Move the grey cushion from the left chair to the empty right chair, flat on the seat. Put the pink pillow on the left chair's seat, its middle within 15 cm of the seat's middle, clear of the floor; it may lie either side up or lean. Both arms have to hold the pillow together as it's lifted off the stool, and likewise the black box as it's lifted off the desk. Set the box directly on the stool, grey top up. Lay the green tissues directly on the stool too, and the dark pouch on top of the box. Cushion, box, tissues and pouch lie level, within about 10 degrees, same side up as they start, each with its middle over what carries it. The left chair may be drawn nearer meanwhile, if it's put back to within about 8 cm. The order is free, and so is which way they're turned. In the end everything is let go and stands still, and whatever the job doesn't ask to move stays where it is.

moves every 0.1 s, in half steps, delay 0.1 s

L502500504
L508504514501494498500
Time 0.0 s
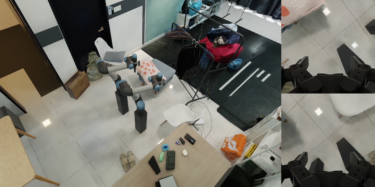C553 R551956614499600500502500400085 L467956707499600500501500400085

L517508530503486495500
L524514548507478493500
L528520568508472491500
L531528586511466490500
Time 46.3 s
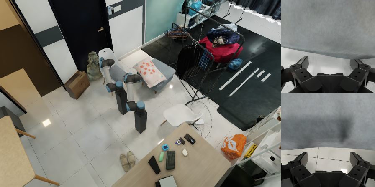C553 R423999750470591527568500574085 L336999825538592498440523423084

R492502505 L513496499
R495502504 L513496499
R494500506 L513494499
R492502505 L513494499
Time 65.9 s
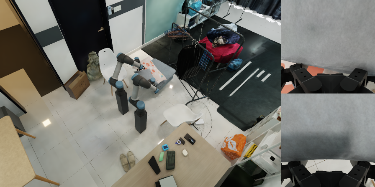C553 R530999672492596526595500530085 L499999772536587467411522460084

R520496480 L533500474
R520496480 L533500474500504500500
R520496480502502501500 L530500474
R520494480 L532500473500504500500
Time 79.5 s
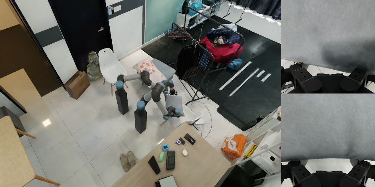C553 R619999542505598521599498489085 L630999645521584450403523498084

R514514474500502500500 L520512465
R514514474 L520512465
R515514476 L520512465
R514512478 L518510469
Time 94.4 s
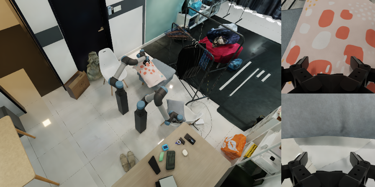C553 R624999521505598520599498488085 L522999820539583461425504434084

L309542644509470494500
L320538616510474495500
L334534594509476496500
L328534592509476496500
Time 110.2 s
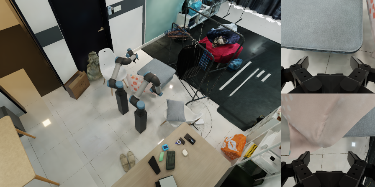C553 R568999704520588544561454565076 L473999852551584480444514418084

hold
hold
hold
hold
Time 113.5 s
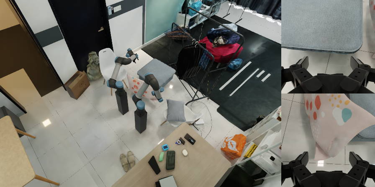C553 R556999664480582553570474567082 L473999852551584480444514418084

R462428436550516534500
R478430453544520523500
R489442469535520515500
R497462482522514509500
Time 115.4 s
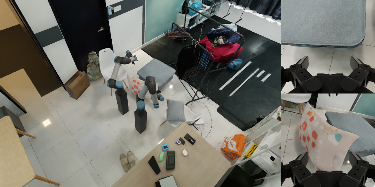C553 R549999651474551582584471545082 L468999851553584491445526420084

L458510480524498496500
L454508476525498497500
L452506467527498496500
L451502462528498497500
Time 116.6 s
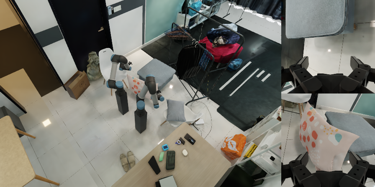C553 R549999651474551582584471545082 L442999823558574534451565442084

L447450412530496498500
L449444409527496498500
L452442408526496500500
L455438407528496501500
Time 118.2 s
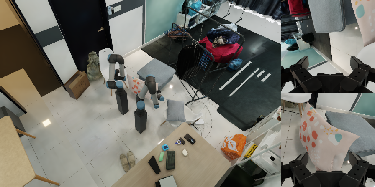C553 R549999651474551582584471545082 L419999772555548568454585477084

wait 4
L500504504
L503518514498498496500
L507542526495496492500
L514570537493492489500
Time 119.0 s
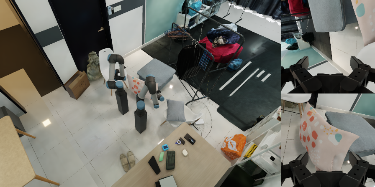C553 R549999651474551582584471545082 L419999773555548569455586476084

L518596542492492486500
L523620543492490483500
L524640534490490482500
L524658522488488481500
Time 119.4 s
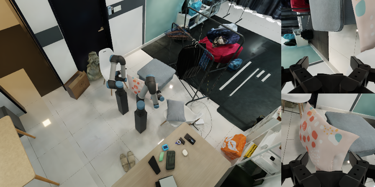C553 R549999651474551582584471545082 L423999781555546570466589469084

L521672504487488480500
L519680486486488477500
L515684465486488477500
L510678447488490478500
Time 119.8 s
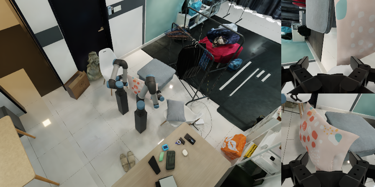C553 R549999651474551582584471545082 L425999781555544571479589461084

L505666432490490479500
L502648423488492481500
L499628419490492482500
L496604424491494485500
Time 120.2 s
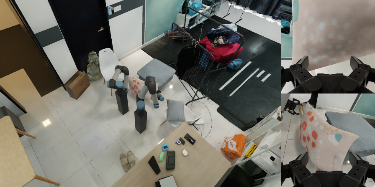C553 R549999651474551582584471545082 L426999770556542571493588454084

L495578437495496490500
L497548460494498494500
L500522481
L503506495
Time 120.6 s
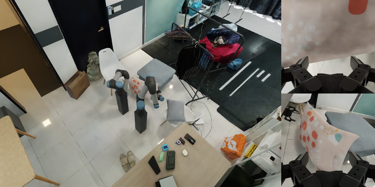C553 R549999651474551582584471545082 L424999760557541571500587450084

L504502498
L504502498
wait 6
R502502501
R508506503498500496500
R518514505496498491500
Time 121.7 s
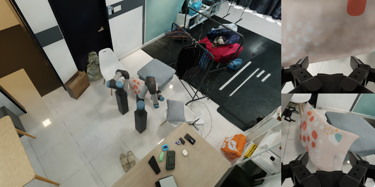C553 R550999651474552582584471545082 L425999759557541571500587450084

R530524509495496485500
R539532513495494482500
R546540517494494480500
R551546520493494477500
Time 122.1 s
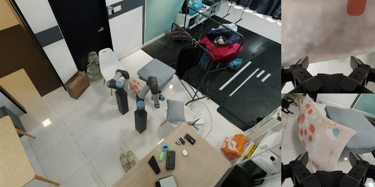C553 R555999653477556580580465548082 L425999759557541571500587450084

R554552523493496474500
R557556526493496470500
R558558532493496467500
R557562536494496465500
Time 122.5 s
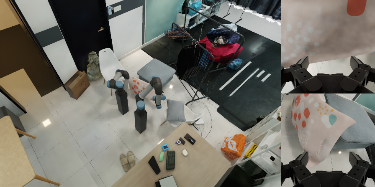C553 R566999656486563577572453551082 L425999759557541571500587450084

R555562540494496465500
R550564541496498465500
R541560543499498464500
R533560542501500465500
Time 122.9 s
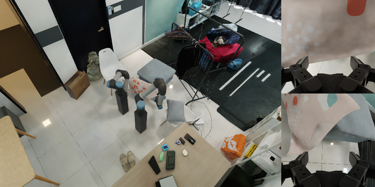C553 R576999663499567574559440554082 L425999759557541571500587450084

R526556540501502465500
R519552538503502466500
R510546537506502468500
R501540532507502471500
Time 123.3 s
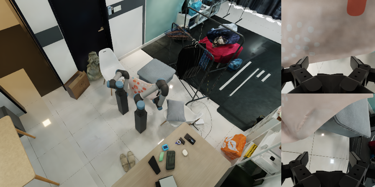C553 R581999670515564575545428553082 L425999759557541571500587450084

R495536530507502474500
R491530522505502477500
R487524520506502480500
R486518515505502484500
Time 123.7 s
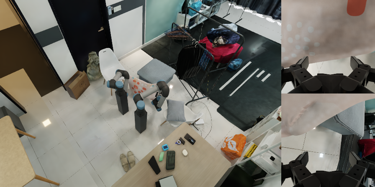C553 R581999675527558577532419549082 L425999759557541571500587450084

R488514511505500489500
R490508508504500493500
R494504506
R495500504
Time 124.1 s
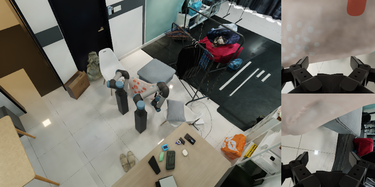C553 R580999676531554578528416546082 L425999759557541571500587450084

hold
R496500502
hold
hold
hold
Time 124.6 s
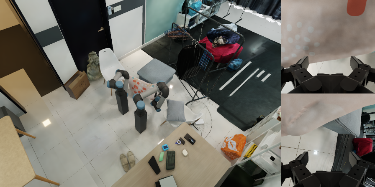C553 R580999676531554579528416546082 L425999759557541571500587450084

hold
R502504504502500497500
R514516511507498485500
R524534522514498471500
R523550527520496458500
R508560524524496451500
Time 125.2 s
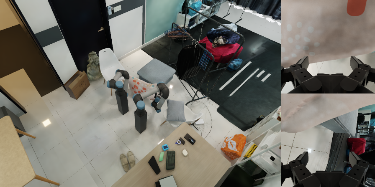C553 R583999679536545582517411542082 L425999759557541571500587450084

R489564514525496449500
R469562504523498453500
R460552496520498461500
R468534494513498475500
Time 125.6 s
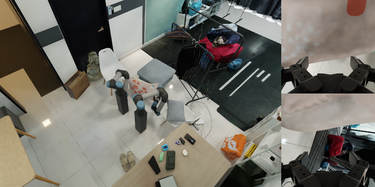C553 R579999681545517588485405527082 L425999759557541571500587450084

R483516496506498490500
R496504500
hold
hold
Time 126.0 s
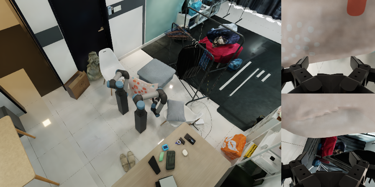C553 R577999681545513589480405524082 L425999759557541571500587450084

hold
R501502503 L498504511503498499500
R501504506 L496510521
R502506508500498500500 L493514529504498498500
R503506507499496502500 L492514531
R503506507 L491512532504498498500
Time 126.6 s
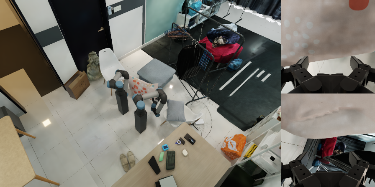C553 R577999682544513589480405524082 L425999763557540572501587451084

R503506507 L492512531
R505504508500498500500 L492512531503496499500
R503506507 L493512529503498499500
R503506507499496502500 L494512532504498498500
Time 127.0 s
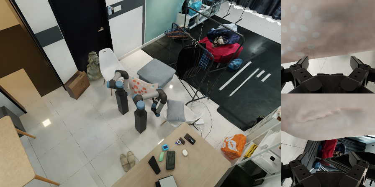C553 R578999683542514590481405523082 L424999769556538574502588453084

R503506507 L494512532
R503506507499496502500 L492514531503498499500
R505504508 L492514531503496499500
R503506507502496501500 L492512531
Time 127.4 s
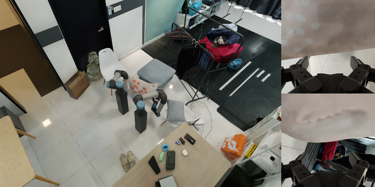C553 R578999684540514590481405524082 L423999774556536575503589455084

R504506505 L492512528501498498500
R503506507499498502500 L497512527502500497500
R505508508499498502500 L503512528502502497500
R504508509499496502500 L508512529502504497500
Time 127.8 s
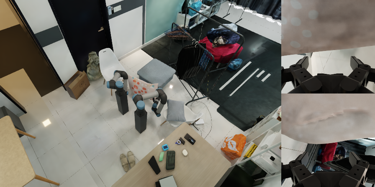C553 R578999686538515591482404523082 L423999779556534576505590456084

R505506510 L506512528
R505506508499496502500 L506510525502504497500
R504504505 L503508518
R504506505 L506508513501504498500
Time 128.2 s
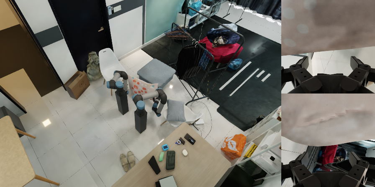C553 R578999687536515592482404523082 L424999784558532575506590457084

R505504508500498500500 L507508511499504497500
R505506508 L510508514499506497500
R502506508499496502500 L509506513499506497500
R503506507 L509506513
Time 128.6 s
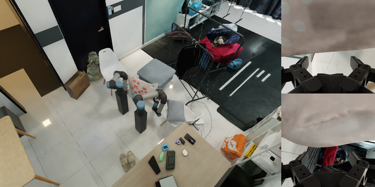C553 R579999689535515593482404523082 L426999786561531573506590457084

R503506507 L507504511501504498500
R504504505500498500500 L505504508
R501504506 L506504506499504497500
R501504506 L504504505
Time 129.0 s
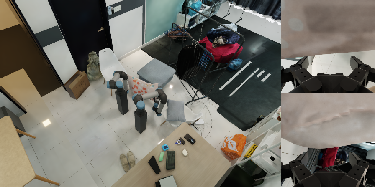C553 R579999690533516593483404523082 L428999788563529571506590458084

R502504504499498502500 L505504508499504497500
R502506504 L503504507
R501504503 L504504505
R503502502 L502504504
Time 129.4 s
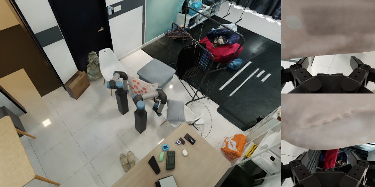C553 R579999691532517593483404523082 L429999789565529570506590458084

R502502501 L502504504500502500500
R502502504500498500500 L502504504
R501504503 L502502504
R501504503 L502502504498502499500
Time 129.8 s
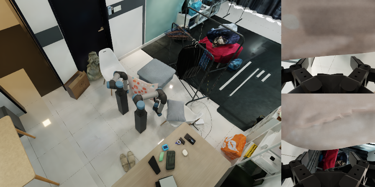C553 R580999691531517594483404523082 L430999790566528570506590458084

R502504501 L502502504
L504502505
R502504501 L501502506501502498500
R502504501502498501500 L502502504
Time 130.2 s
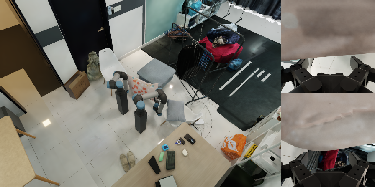C553 R580999692531517594483404522082 L430999790567528569506590457084

R501504503 L502502504
R501504503 L502502504
R502504501 L502502504
hold
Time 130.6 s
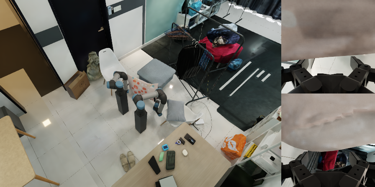C553 R580999692530516594483404521082 L431999791568528568506590458084

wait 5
R496502502 L501500498498502499500
R494502506 L502498497
R491502506 L503498495
R494502506 L502496497
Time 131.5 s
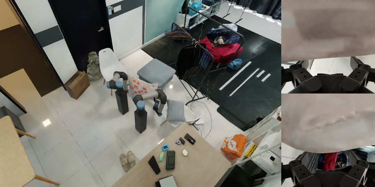C553 R579999693530516594484404522082 L431999791568528567506590457084

R495502504 L502496497
R494502506 L502496497501500498500
R492500505 L502494497
R492500505 L504494498
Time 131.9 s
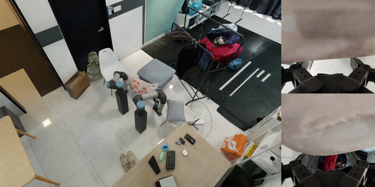C553 R579999693530516594484404522082 L432999790568528568506590457084

R495500504 L502496497
R495500504 L504496498499502497500
R494500506 L504496498
R492502505 L504496498
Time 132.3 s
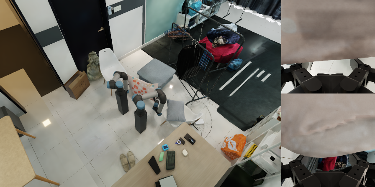C553 R578999694530516594484404522082 L432999789569527567507590456084

R491502506 L502496497
R491502504 L502496497
R491500504 L502494497
R490502505499498502500 L504494498
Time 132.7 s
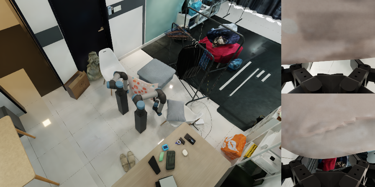C553 R578999694531516594484404522082 L432999789569527567507590456084

R489502507 L505494496
R489502507 L507494497
R487500506 L507494497
R486500508 L507494497
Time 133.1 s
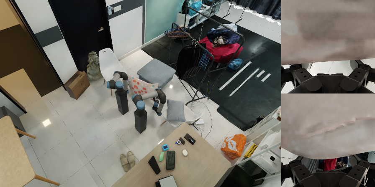C553 R578999694531517594484404522082 L432999789569527567508590456084

R486500508 L507494497
R486500508 L507494497
R484500506 L507494497
R484500506 L507494497
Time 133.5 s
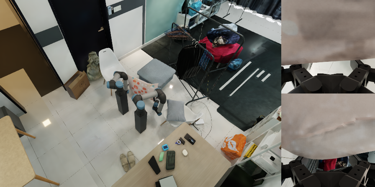C553 R578999695531517594484404522082 L432999789568527568508589456084

R484500506 L507494497
R484500506 L507494497
R484500506 L507494497
R484500506 L507494497
R484500506 L507494497
R484500506 L507494497
R484500506 L507494497
R484500506 L507494497
R484500506 L507494497
R484500506 L508494498
R487498506 L506494499
R488498504 L504496500
R488498500 L506494499
R490498496502498501500 L510492499500504500500
R493496489501500503500 L515490495
R495496485 L520490494500506500500
R498496477496502502500 L526486493499506502500
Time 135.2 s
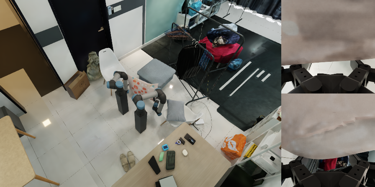C553 R578999692532517593486404523082 L433999788569528567507589455084

R502494475497502501500 L530482493499508502500
R500492478497502501500 L529482495499508502500
R501490479498502503500 L528480494498508503500
R501488479494504506500 L528474494496508507500
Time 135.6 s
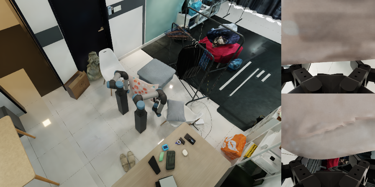C553 R579999688534519592488404525082 L436999787570530565505588453084

R504486474493504507500 L531470492495508508500
R503486481494502506500 L528474494496508507500
R502486482495502508500 L526474493493508507500
R502486485492502509500 L523470493492508509500
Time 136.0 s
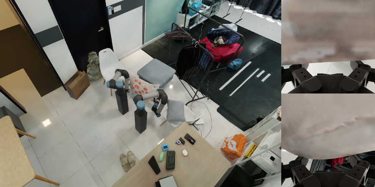C553 R580999684536525590493404529082 L439999786571536561499587450084

R504484483491502511500 L524464492491508511500
R502484485492502509500 L524466492494506510500
R500486488494500506500 L520472494495506508500
R499486490493500507500 L519472496493506507500
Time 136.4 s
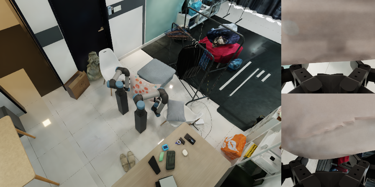C553 R581999680536532588501406534082 L442999785570544557492583445084

R499484490492500509500 L519470496492508509500
R500480488491502511500 L522464495491506511500
R503480488491502511500 L524464496491506511500
R501484491493502507500 L521470497493506507500
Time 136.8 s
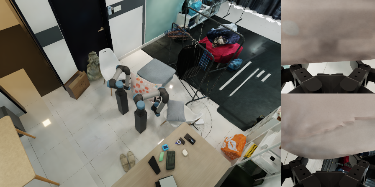C553 R582999677536539585507408539082 L444999785568551552486579441084

R499484494493502507500 L519470500493506507500
R497482498492502509500 L517468504494506510500
R497478498491500511500 L518462505491506511500
R497478498491500511500 L517464504491506511500
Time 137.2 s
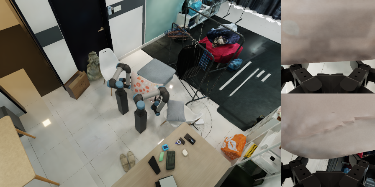C553 R583999675535546582514411544082 L446999785566558548480575437084

R496482500493500507500 L516470501493506507500
R496480502492500509500 L515470502493506507500
R495480504492500509500 L515470507492506509500
R494476506491500511500 L514464509491506511500
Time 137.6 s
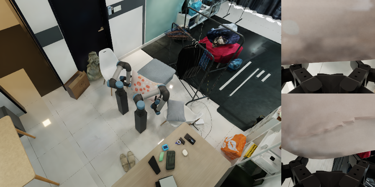C553 R583999674533553578520415549082 L448999786563565543474570433084

R494476506492502509500 L514464509491504511500
R494478506493500507500 L513470506493504507500
R493478507493500507500 L512472507493504507500
R492478509492500509500 L510472511492504509500
